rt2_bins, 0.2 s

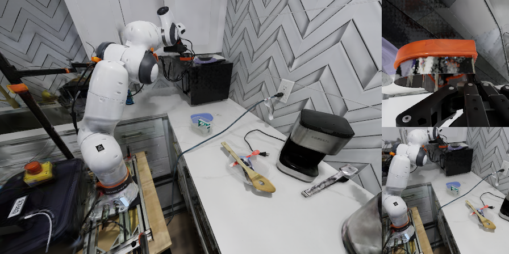R 598 602 396, 49 54 -68, -75 67 -1, 3. Camera 154 -478 515, 35 74 -57, 90 -44 -2

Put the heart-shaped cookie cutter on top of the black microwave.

0 133 134 121 128 128 130 254
